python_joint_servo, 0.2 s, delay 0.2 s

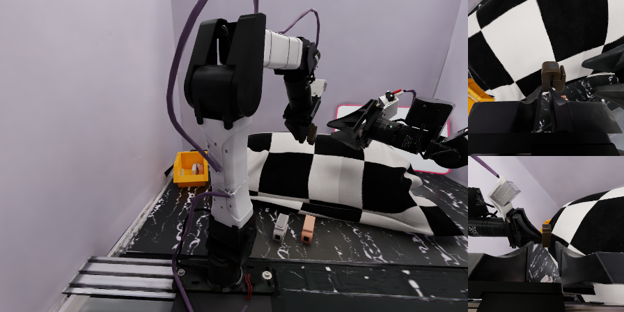R joints 46 81 35 53 4 46, 296 22 246, 73 67 11, 53 -47 -70, 49. L joints -32 84 82 -49 1 3, 310 112 223, 54 -34 -77, -55 -83 -2, 13. Camera -330 279 406, 93 5 -37, 5 -100 1
right.servo_j([0.807, 1.418, 0.606, 0.926, 0.064, 0.795])
right.gripper.move(0.049)
left.servo_j([-0.559, 1.466, 1.439, -0.854, 0.015, 0.047])
left.gripper.move(0.013)

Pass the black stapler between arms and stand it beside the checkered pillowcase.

right.servo_j([0.812, 1.425, 0.599, 0.934, 0.070, 0.801])
right.gripper.move(0.050)
left.servo_j([-0.573, 1.448, 1.417, -0.790, 0.011, 0.044])
left.gripper.move(0.000)
